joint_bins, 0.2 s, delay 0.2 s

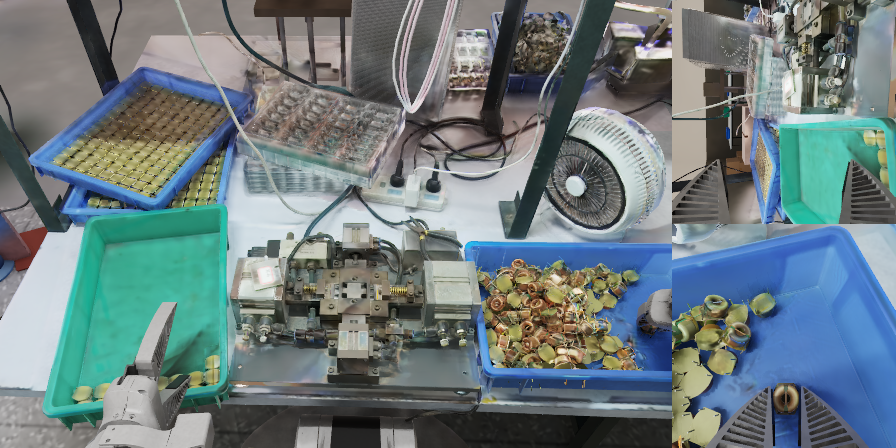R joints -69 -70 -13 -85 103 -62 -36, 534 -535 33, 40 -12 -91, -28 -96 0, 25. L joints 154 -18 -13 -164 81 -21 -25, 361 258 211, 93 0 -36, -36 -3 -93, 119. Camera -39 -3 911, 67 4 -74, 4 -100 -2

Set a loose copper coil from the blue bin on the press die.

124 115 141 118 149 120 119 0 128 128 128 128 128 128 128 252
